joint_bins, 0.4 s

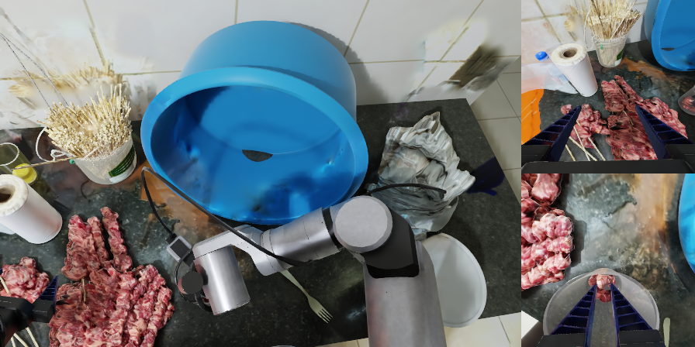R joints -97 -33 104 -106 -67 52 -24, 326 1 52, 21 17 -96, 64 -77 0, 27. L joints 25 36 27 -142 55 59 98, 343 331 196, 80 -19 -58, -25 -97 -2, 103. Camera 152 -9 959, 43 -17 -89, -15 -98 12

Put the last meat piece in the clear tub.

136 125 117 126 130 138 123 68 128 128 128 128 128 128 128 255
